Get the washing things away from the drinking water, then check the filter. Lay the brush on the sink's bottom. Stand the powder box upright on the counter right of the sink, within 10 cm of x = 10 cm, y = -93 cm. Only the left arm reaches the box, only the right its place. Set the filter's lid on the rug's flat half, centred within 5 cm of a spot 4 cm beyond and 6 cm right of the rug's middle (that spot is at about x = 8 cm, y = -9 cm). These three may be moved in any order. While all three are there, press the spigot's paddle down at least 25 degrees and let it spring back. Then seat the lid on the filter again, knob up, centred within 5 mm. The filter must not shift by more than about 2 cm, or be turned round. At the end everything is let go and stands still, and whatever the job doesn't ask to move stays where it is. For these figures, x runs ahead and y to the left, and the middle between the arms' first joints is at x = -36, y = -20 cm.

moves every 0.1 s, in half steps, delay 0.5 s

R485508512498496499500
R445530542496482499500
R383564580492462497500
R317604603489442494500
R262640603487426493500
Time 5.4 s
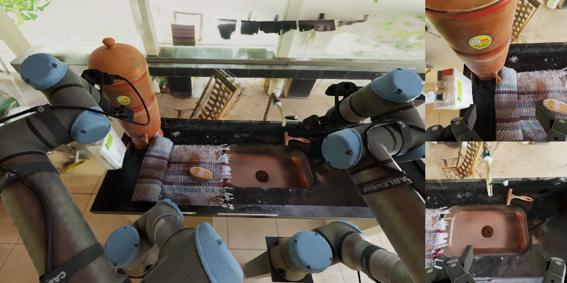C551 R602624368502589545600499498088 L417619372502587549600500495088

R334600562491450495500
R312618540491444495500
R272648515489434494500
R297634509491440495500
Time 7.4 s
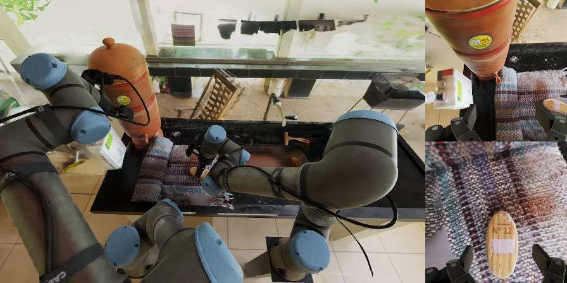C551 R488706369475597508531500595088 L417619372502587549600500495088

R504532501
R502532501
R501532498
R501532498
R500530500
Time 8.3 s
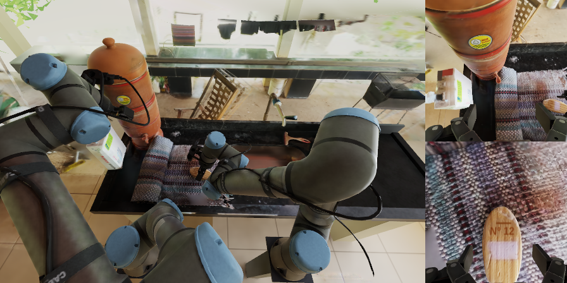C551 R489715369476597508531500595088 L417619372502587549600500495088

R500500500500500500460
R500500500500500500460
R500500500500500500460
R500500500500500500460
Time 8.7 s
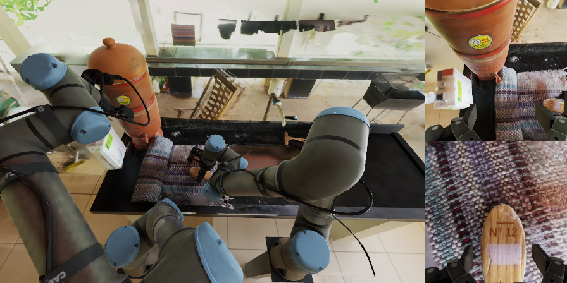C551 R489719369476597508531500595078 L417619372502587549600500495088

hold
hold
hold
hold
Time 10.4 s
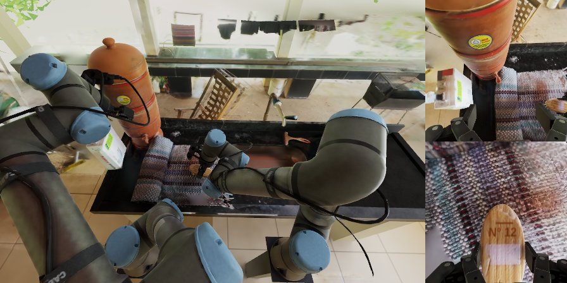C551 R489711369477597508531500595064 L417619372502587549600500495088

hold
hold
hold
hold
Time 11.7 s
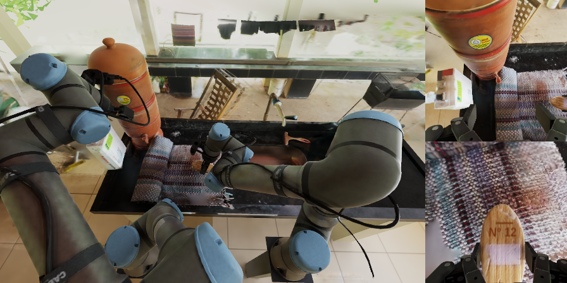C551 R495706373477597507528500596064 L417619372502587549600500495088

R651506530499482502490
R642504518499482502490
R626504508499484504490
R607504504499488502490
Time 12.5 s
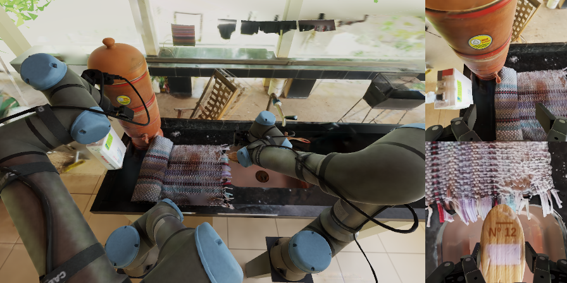C551 R545707388476597501507500600064 L417619372502587549600500495088

hold
hold
hold
hold
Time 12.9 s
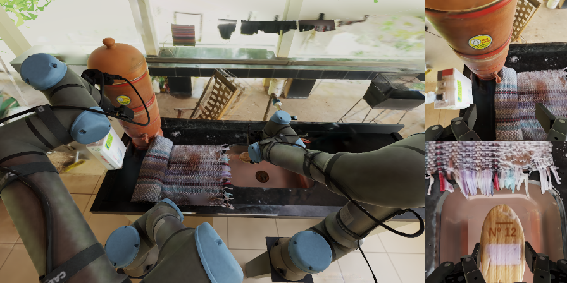C551 R558707389475597500502500600064 L417619372502587549600500495088

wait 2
R503520503
R509566510
R518626515
R528668510
R535678497
R535656485
R528606482
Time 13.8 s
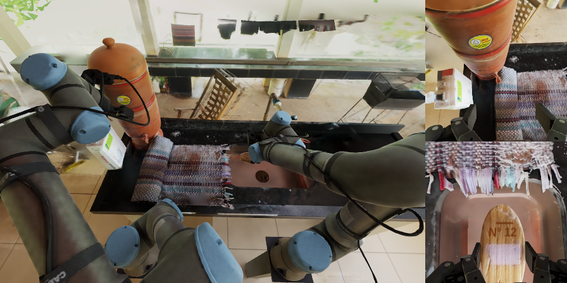C551 R558710389475597500502501600064 L417619372502587549600500495088

R514548490
R505512498
hold
hold
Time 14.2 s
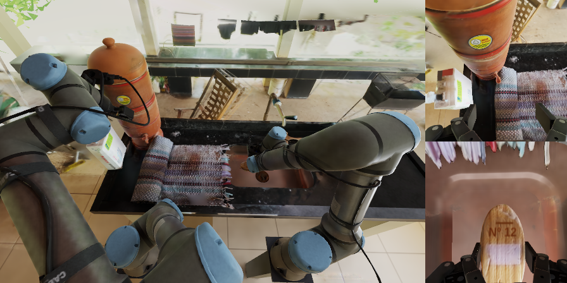C551 R564742390475597500502501600064 L417619372502587549600500495088

hold
R500508500502498501490
R500518500
R500526500
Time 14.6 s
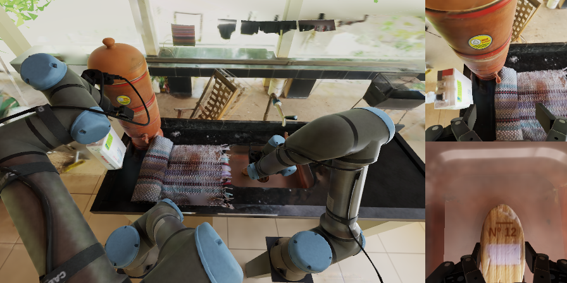C551 R566748388475597500502501600064 L417619372502587549600500495088

R500526500
R500524500
R500520500
R499516502
R499514502
R499508502
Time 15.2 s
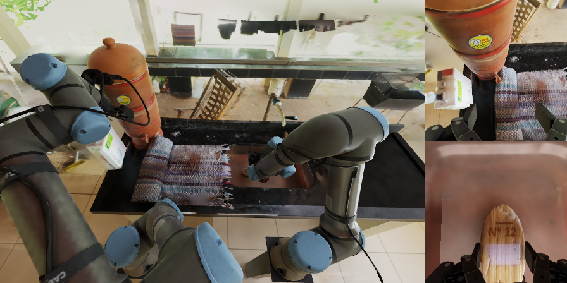C551 R566751388474597500501500600064 L417619372502587549600500495088

R500504500
R499500502499500502524
R499500502499500502524
R499500502500500500524
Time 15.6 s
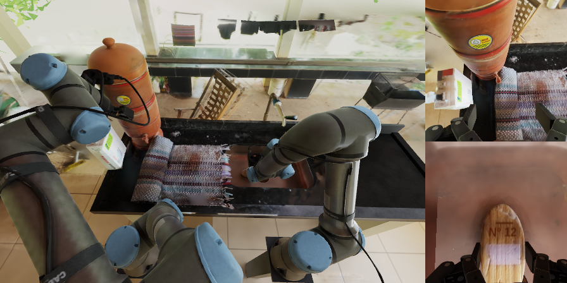C551 R566754388474597500501500600064 L417619372502587549600500495088

R500500500500500500517
R500488500500500500505
R500478500
R500468500
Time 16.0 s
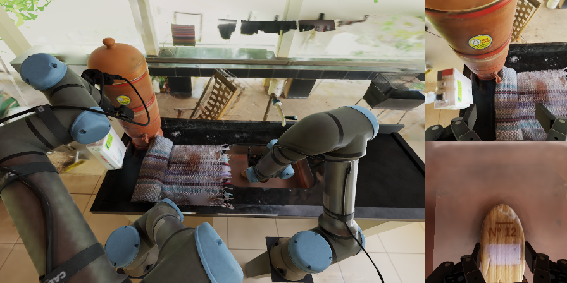C551 R566755388474596500501500600071 L417619372502587549600500495088

R500468500
R500466500
R500466500
R500468500
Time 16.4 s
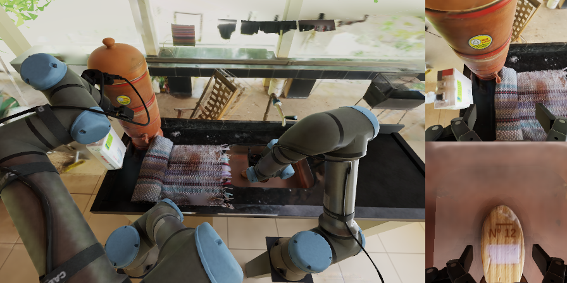C551 R566754388474597500501500600087 L417619372502587549600500495088

R500468500
R500480500
R500490500
hold
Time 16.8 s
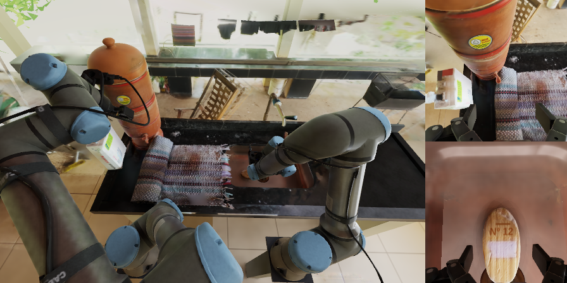C551 R566748388474597500501500600087 L417619372502587549600500495088

hold
R492490506
R464466519
R421426538502502501500
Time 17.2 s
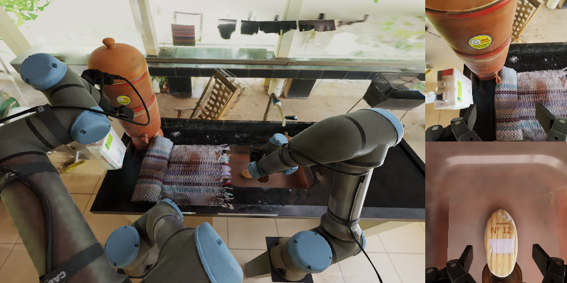C551 R566744388474597500501500600087 L417619372502587549600500495088

R379380549504504501500
R345338543506508502500
R322302524503508503500
R307270495502508505500
R310248461502508507500
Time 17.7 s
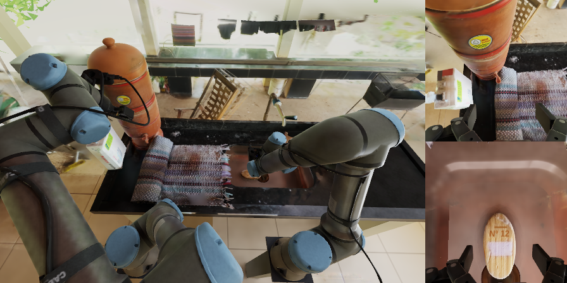C551 R562740390474597500501501600087 L417619372502587549600500495088

R381334464502506505500
R395330442502506505500
R400310416500506506500
R412328424500506506500
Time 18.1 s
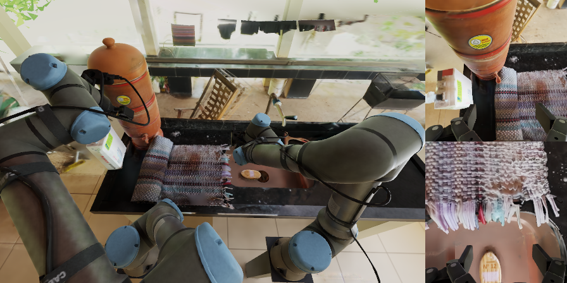C551 R534711396473596503506499600087 L417619372502587549600500495088

R438344417499506508500
R455348406498506506500
R452308377499506510500
R477358403498504506500
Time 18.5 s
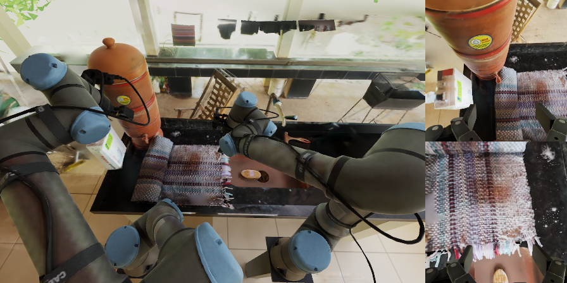C551 R506669385469595505511498599087 L417619372502587549600500495088

R490414437
R497460471
R500490494
hold
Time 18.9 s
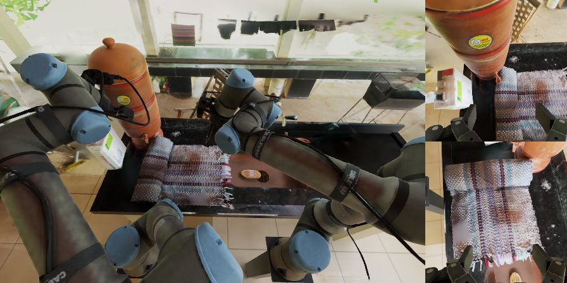C551 R496639367465594505514500599087 L417619372502587549600500495088

hold
hold
L488510504
L456540516506498496500
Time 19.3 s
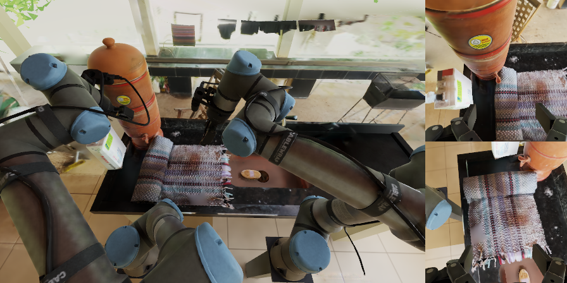C551 R495629359464593505515500599087 L417619372502587549600500495088

L412580526513496492500
L372614527522492491500
L347632514527490495500
L339636494532488499500
L346630473533486503500
L370610460533486508500
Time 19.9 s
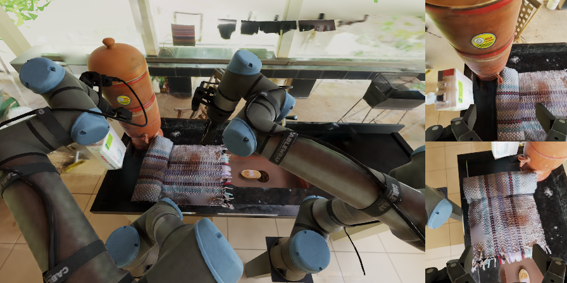C551 R495629359464593505515500599087 L413623374503586551600499496088

L402582459526488509500
L440550471519492507500
L473522486508496503500
L492506497
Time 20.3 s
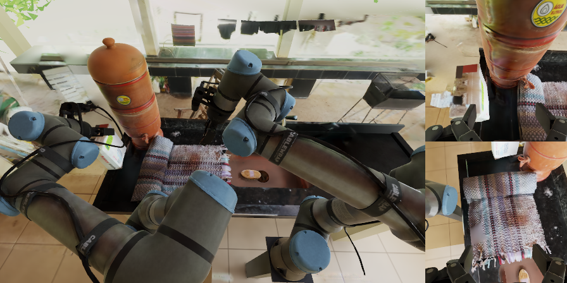C551 R495629359464593505515500599087 L386647375502576565600496502088

hold
hold
hold
L497504508
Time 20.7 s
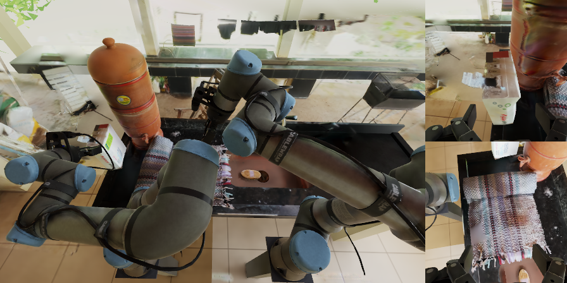C551 R495629359464593505515500599087 L370660369494565576600499508088

L497512516
L496518522
L498520523
L498520523500502500500
L500520523
L500520523
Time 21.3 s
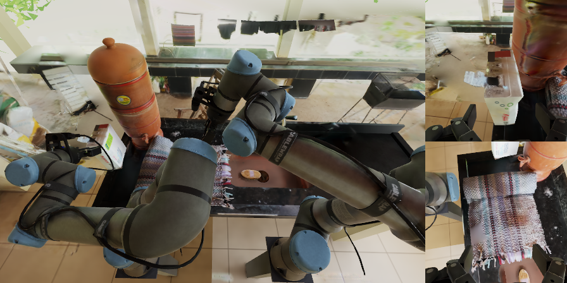C551 R495629360464593505515500599087 L369661370493564576600500509088

L501520522
L499520521
L499522521
L498522523
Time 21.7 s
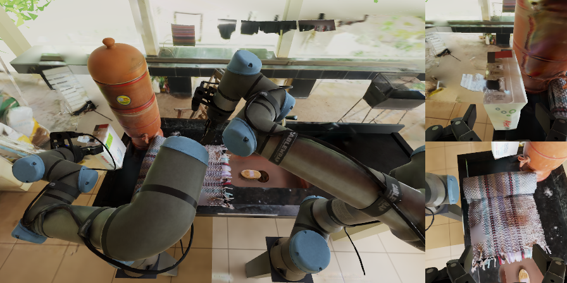C551 R495629360464593505515500599087 L368664374494564576600500508088

L500522523
L500520523
L499520521
L500518517
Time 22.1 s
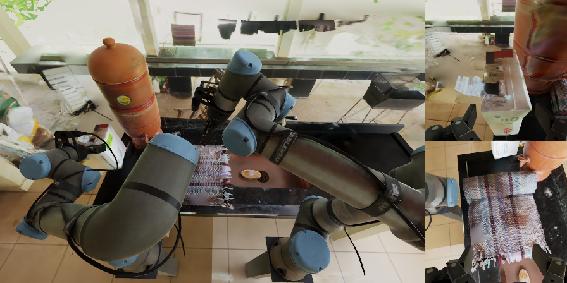C551 R495629360464593505515500599087 L368668379494564576600500508088

L501516515
L501510509500500500460
L501504504500500500460
L500500500500500500460
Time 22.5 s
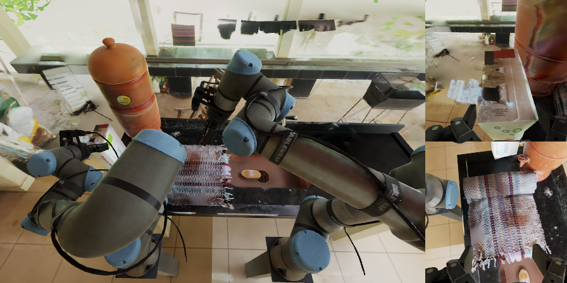C551 R495629360464593505515500599087 L368672383494564576600500508088

L500502500500500500460
L501500498500500500460
L498500499500500500460
L501498498500500500460
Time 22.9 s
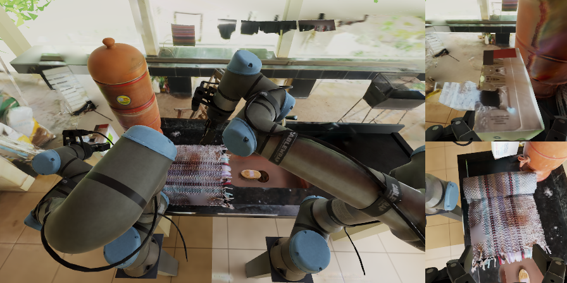C551 R495629360464593505515500599087 L368673385494564576600500508074

hold
hold
hold
hold
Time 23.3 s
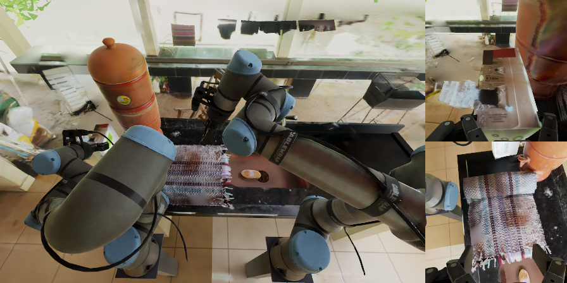C551 R495629360464593505515500599087 L368673385494564576600500508071

L497490497
L496480494
L491474488
L488476485
L488476481500510500490
L492476480500518500490
L497474480500530500490
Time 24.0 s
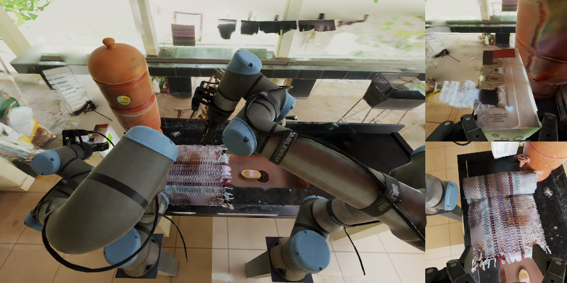C551 R495629360464593505515500599087 L367672384494564576600500508071

L503476480500536500490
L504474478500542500490
L506476477500544500490
L506478477500544500490
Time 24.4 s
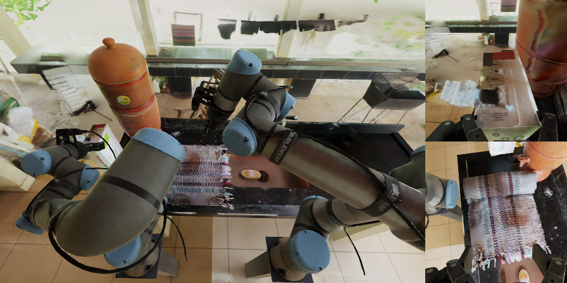C551 R495629360464593505515500599087 L365668381498564577600500503071

L508480477500544500490
L511482476500544500490
L513484475500544500490
L516486474500544500490
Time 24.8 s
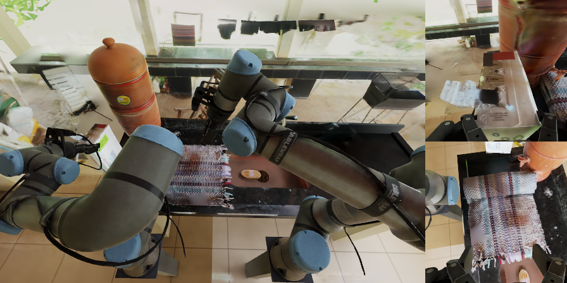C551 R495629360464593505515500599087 L366664377514565575598500481071

L518488474500544500490
L521490476501544498490
L524492474501544498490
L524492474500542500490
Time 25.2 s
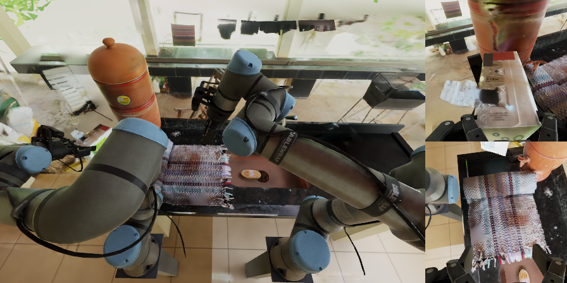C551 R495629360464593505515500599087 L368661373534565568589500455071

L521490476500540500490
L515492486500526500490
L514490486499526497490
L517486483498528499490
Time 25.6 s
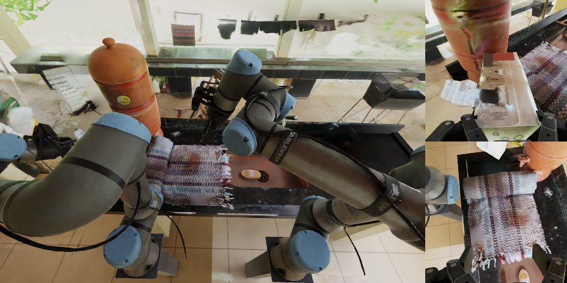C551 R495629360464593505515500599087 L371658368552564556573500432071

L516478480500532500490
L515476482500528500490
L509472486501522498490
L507470487499518497490
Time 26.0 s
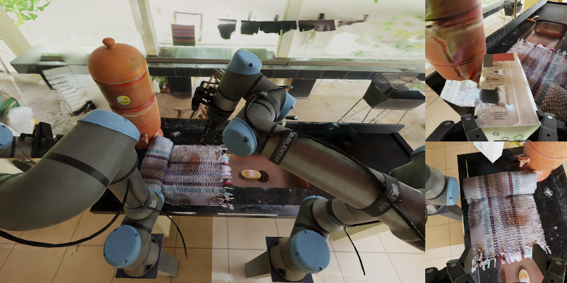C551 R495629360464593505515500599087 L374657364563564544557501418071

L505470491500514500490
L505470491500512500490
L504480495500508500490
L503490497
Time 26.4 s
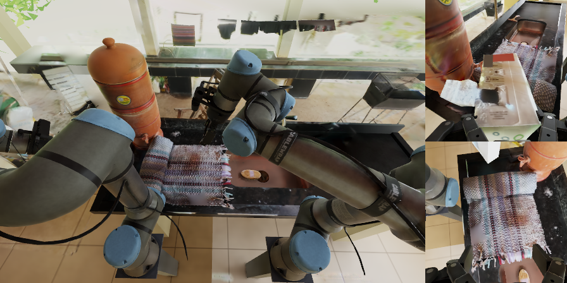C551 R495629360464593505515500599087 L376653361570564530539501408070

hold
hold
hold
hold
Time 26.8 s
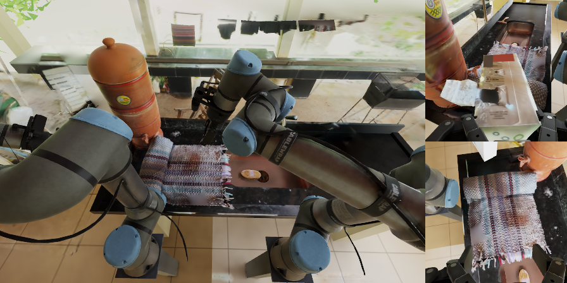C551 R495629360464593505515500599087 L376648359572565526533501406070

hold
L514500507
L548498527498506499490
L600496552499514502490
L654492569499522502490
L700492570499528502490
L732490556499530502490
L754492532499534502490
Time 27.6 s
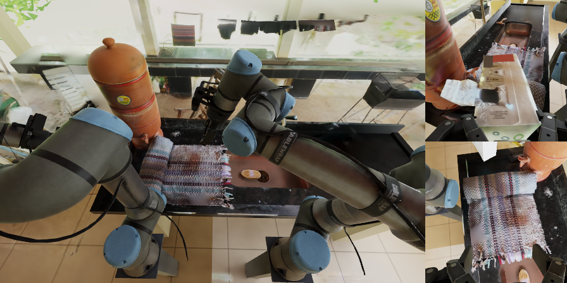C551 R495629360464593505515500599087 L378647360573564524532500405070

L762492503502534501490
L753494475501534498490
L727494453501530498490
L688494441501526498490
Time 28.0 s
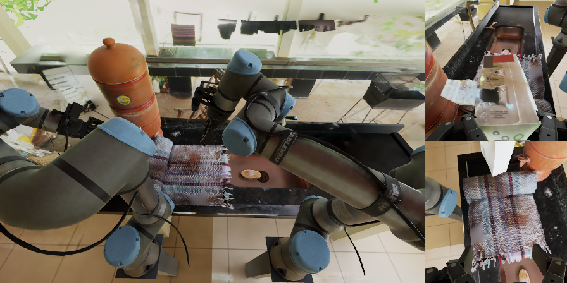C551 R495629359464593505515500599087 L407646371575565513518499402071

L643496444501520498490
L588498461501514498490
L538500484500506500490
L507500498
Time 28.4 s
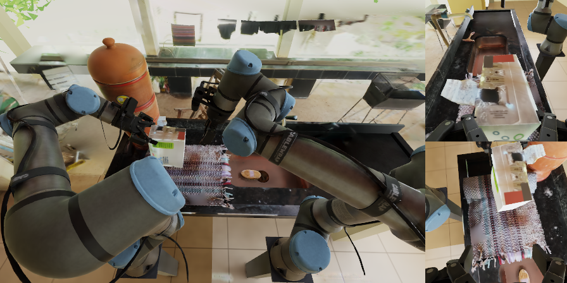C551 R495629359464593505515500599087 L454645371576565497497499400071

hold
hold
hold
R498510499500500506500
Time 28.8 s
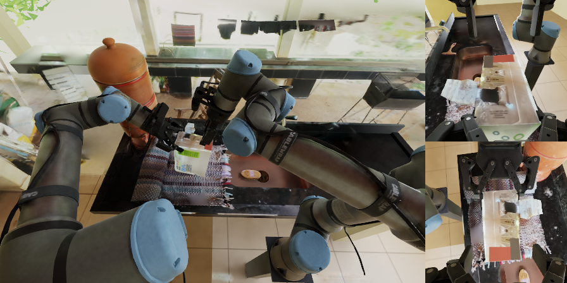C551 R495629359464593505515500599087 L478644362576564487484499401071

R498520499501500509500
R498528499502500513500
R498528499502500511500
R496528499500500511500
R496528499500500511500
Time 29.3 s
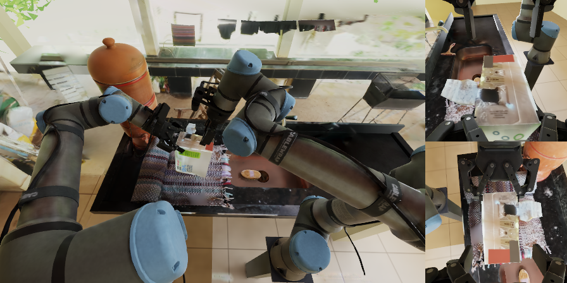C551 R494629360463593505515500599087 L478644362576564487484499401071

R494528500501500509500
R491528501502500507500
R487526500
R487528502
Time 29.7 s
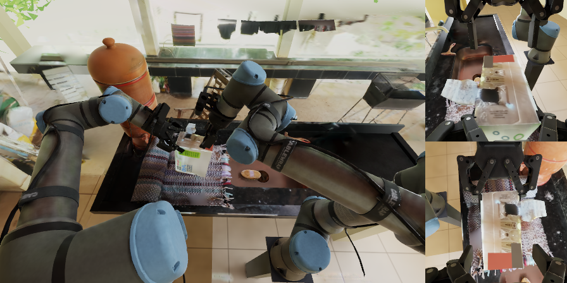C551 R494634360456590506515501599087 L478644362576564487484499401071

R485528501
R485530501
R485528501
R487528502
